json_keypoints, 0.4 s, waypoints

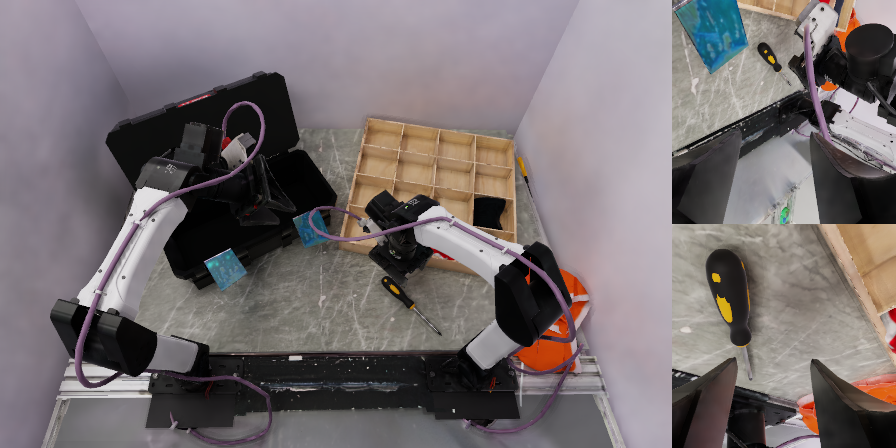R 213 -177 85, 11 -8 -99, 68 -73 13, 56. L 260 108 282, 28 -72 -64, 4 -66 75, 53. Camera -178 11 956, 52 -2 -86, -1 -100 1
{"right": {"points": [199.7, -167.7, 203.4, 187.2, -149.4, 79.6, 238.4, -204.4, 89.5]}, "left": {"points": [226.3, 193.8, 359.0, 261.0, 83.9, 309.6, 258.2, 132.0, 254.7]}}

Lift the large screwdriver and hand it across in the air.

{"right": {"points": [202.3, -148.6, 206.8, 191.1, -107.8, 88.2, 241.5, -165.1, 88.3]}, "left": {"points": [212.3, 185.8, 351.6, 237.7, 69.8, 310.8, 235.4, 113.6, 251.5]}}
